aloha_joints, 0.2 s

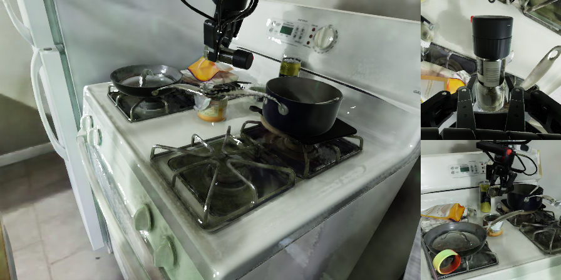R joints -3 17 13 -93 10 113 75, 649 143 177, 2 23 -97, -94 -33 -10, 45. Camera 227 -363 342, 54 66 -53, 79 -61 5
[-0.059, 0.292, 0.226, -1.627, 0.179, 1.981, 1.302, 0.51]

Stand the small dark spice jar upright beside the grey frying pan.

[-0.058, 0.074, 0.230, -1.919, 0.242, 2.071, 1.407, 0.05]
